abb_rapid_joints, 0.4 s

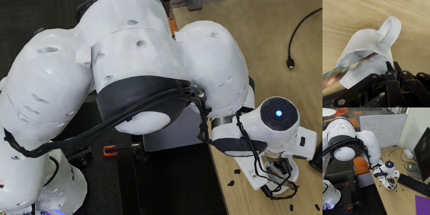R joints -7 29 7 -134 9 175 -29, 5 -563 110, 7 -22 -97, 95 31 0, 7. Camera -329 -210 1121, 47 -7 -88, -16 -99 0
MoveAbsJ [-6.7,28.8,6.9,-134.0,8.8,175.4,-28.9], vmax, fine, tool0;
g_MoveTo 6.8;

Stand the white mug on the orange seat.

MoveAbsJ [1.8,19.0,5.0,-141.8,4.9,171.0,-22.3], vmax, fine, tool0;
g_MoveTo 0.0;
